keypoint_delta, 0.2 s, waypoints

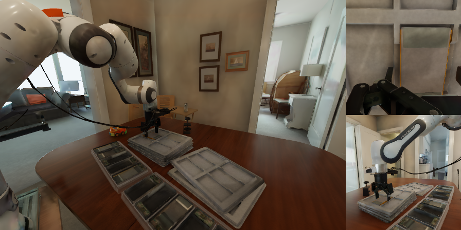R -144 382 829, -1 100 -4, -61 -3 -79, 88. Camera 438, 0 29 96, 100 2 0

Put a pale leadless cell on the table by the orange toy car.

R501500499499499496503500504
